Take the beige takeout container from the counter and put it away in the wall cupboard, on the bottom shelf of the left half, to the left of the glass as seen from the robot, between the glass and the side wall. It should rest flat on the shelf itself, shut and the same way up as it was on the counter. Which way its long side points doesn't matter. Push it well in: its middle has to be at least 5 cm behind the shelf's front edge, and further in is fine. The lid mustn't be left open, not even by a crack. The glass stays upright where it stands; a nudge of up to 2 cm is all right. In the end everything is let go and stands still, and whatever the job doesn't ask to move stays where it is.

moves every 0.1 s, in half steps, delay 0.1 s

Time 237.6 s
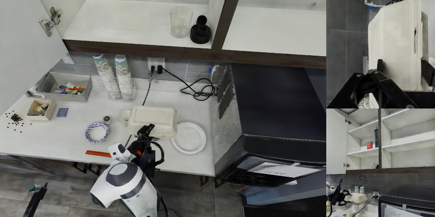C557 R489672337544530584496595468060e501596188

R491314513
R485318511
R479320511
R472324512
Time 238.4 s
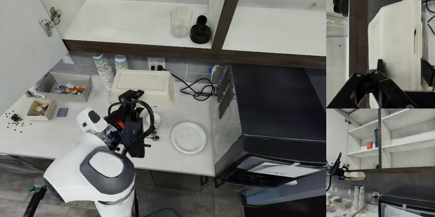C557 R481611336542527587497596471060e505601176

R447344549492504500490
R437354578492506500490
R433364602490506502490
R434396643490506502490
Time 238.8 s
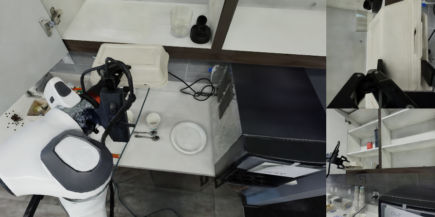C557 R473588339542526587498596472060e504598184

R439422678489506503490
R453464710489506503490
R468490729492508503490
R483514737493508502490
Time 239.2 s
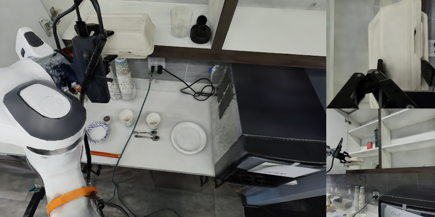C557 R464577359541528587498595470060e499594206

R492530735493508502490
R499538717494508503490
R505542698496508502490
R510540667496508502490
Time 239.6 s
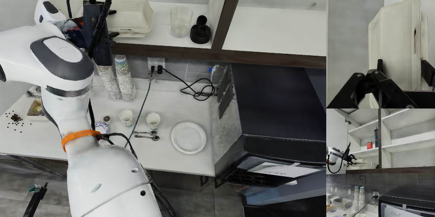C557 R463580387541529586498595469060e495596232

R510540643497508500490
R507534607497508500490
R503532585497506500490
R499526557497506500490
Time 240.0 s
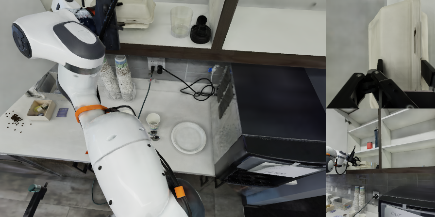C557 R465583403541530586497595469060e493602247

R497522538497506500490
R497520527499506499490
R498522520497508497490
R499526518497508497490
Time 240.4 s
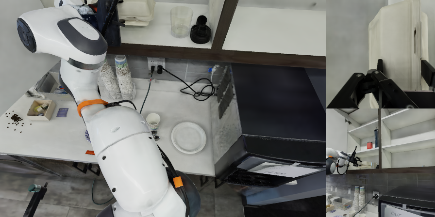C557 R465583405541530586496595469060e492604252

R501528520497508497490
R498526520497506497490
R501518517
R502508510
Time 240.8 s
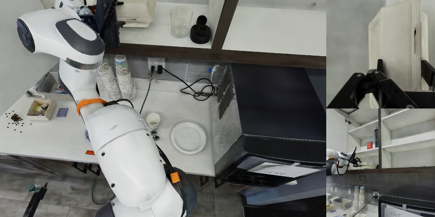C557 R464586407544531585497594467060e491606254

R503498503
R503494497
R503494494
R500498494
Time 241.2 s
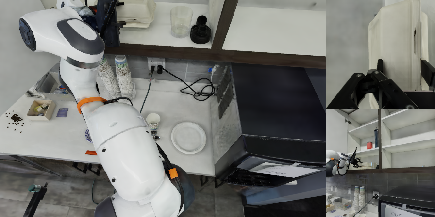C557 R464586408544530584496595468060e491607255

R501500496
R501502496
R503502497
R503502497
R501502496
R501502496
R501502496
R501502496
R501502496
hold
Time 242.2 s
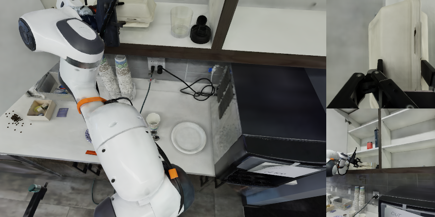C557 R465586408545530584497595468060e491607255

hold
hold
hold
hold
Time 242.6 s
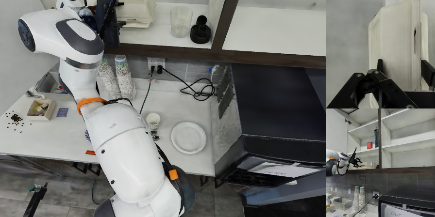C557 R465586407545530584497595468060e491606254

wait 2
R499506501
R499512501
R499514501
R499518501
R499518501
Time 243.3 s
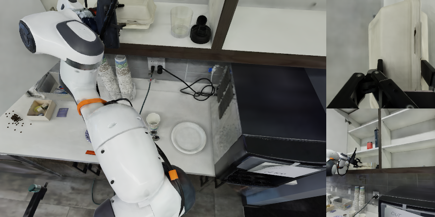C557 R465589407545531584497594467060e491606254

R500516503
R500516503
R500522503
R500524503
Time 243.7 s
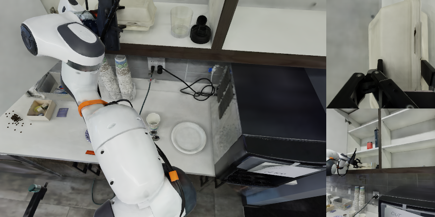C557 R465589407545530584496595468060e491606253

R499530504
R499536504
R499538504
R500500500500500500490
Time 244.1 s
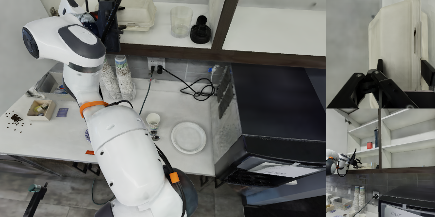C557 R465590407545529585496595470060e492605252

hold
hold
hold
R500500500500500500522
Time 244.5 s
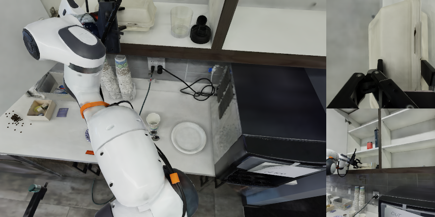C557 R465590407545529585496595470060e492605252

R500500500500500500522
R500500500500500500522
R500500500500500500514
R494496489500500500505
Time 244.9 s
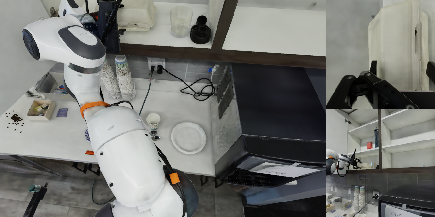C557 R465590407545529585496595470081e492605252

R489494479
R476486456
R466480433
R455474410
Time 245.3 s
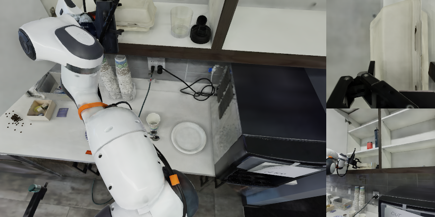C557 R462588404544528585497595470081e491603249

R448472392
R450476392
R455482398
R471492422
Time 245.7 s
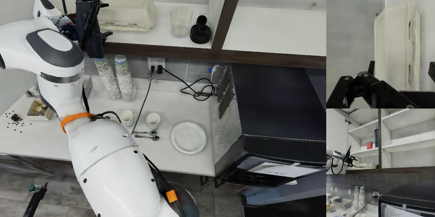C557 R454581389544528585497595470081e491600241

R482500446
R493506469
R499510486
R500512494
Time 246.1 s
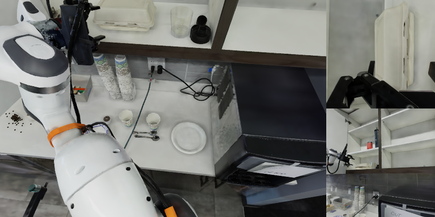C557 R452580383545528585498595470081e491598236

R500512497
R500510497
R500508497
R500506497
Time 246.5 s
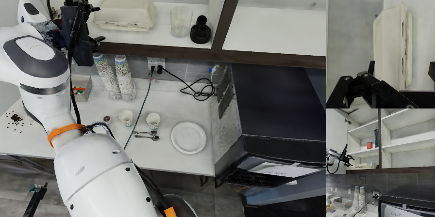C557 R452581383545528585497595470081e491598236

R500504497
hold
hold
hold
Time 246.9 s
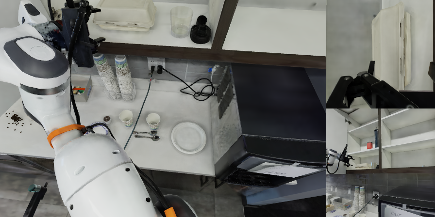C557 R452582383545529585496595470081e491598236

hold
hold
hold
hold
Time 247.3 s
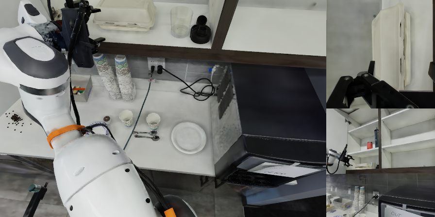C557 R452581383545529585496595470081e491598236

hold
hold
hold
hold
